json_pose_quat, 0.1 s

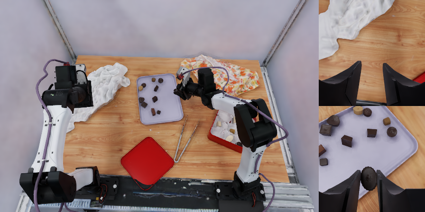R 444 -40 115, 47 79 -40, 88 -46 13, 25. L 288 335 239, 63 7 -77, 12 -99 0, 32. Camera -168 14 976, 51 3 -86, 4 -100 -1
{"right": {"position": [0.444, -0.040, 0.115], "rotation": [0.237, -0.696, -0.462, -0.496], "gripper": 0.025}, "left": {"position": [0.288, 0.335, 0.239], "rotation": [0.020, -0.940, -0.055, -0.337], "gripper": 0.032}}

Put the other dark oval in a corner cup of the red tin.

{"right": {"position": [0.406, -0.071, 0.120], "rotation": [0.250, -0.675, -0.510, -0.471], "gripper": 0.015}, "left": {"position": [0.288, 0.335, 0.240], "gripper": 0.031}}
